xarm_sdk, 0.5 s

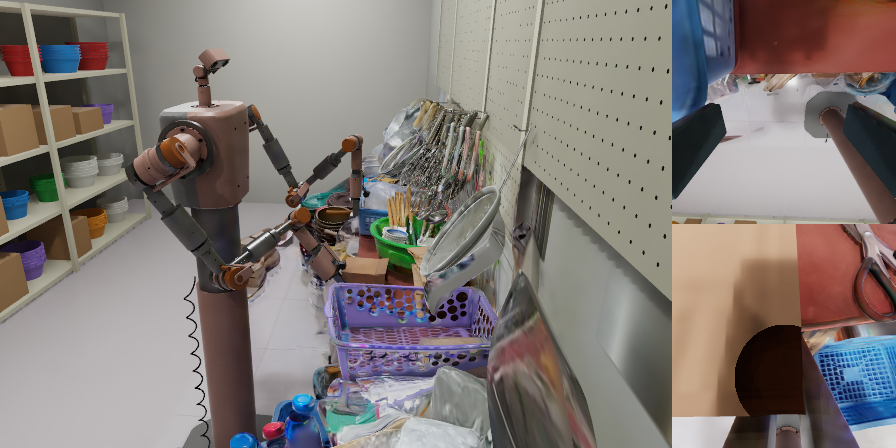R 452 -33 31, 64 -7 -77, -10 -99 0, 2. L 457 416 162, 1 3 -100, 1 -100 -3, 78. Camera 573 -1559 819, -10 93 -34, 99 10 0
right.set_servo_cartesian([452.0, -32.8, 31.3, 179.9, -39.9, -5.7])
right.set_gripper_position(25)
left.set_servo_cartesian([456.6, 416.0, 161.9, -178.5, -0.4, 0.5])
left.set_gripper_position(850)

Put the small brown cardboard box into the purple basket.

right.set_servo_cartesian([450.8, -52.8, 74.4, 180.1, -39.9, -5.9])
right.set_gripper_position(0)
left.set_servo_cartesian([455.6, 413.8, 160.7, -178.5, -0.3, 0.5])
